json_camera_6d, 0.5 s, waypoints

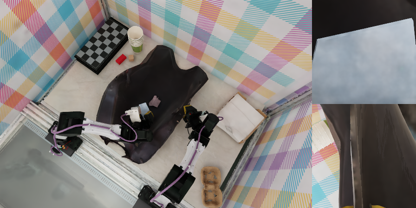R 149 22 1173, -40 -66 63, -19 74 65, 8. L -61 49 1231, 31 -64 70, 89 -7 -46, 56. Camera 1293, 0 -29 -96
{"right": {"position": [0.149, 0.022, 1.173], "rotation": [0.896, -0.144, 0.421, -0.187, 0.737, 0.650], "gripper": 0.008}, "left": {"position": [-0.061, 0.049, 1.231], "rotation": [-0.346, -0.761, -0.549, 0.887, -0.074, -0.456], "gripper": 0.056}}

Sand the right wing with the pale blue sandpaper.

{"right": {"position": [0.149, 0.022, 1.173], "rotation": [0.896, -0.145, 0.420, -0.186, 0.737, 0.650], "gripper": 0.000}, "left": {"position": [-0.075, 0.045, 1.248], "rotation": [-0.314, -0.768, -0.558, 0.914, -0.084, -0.398], "gripper": 0.017}}
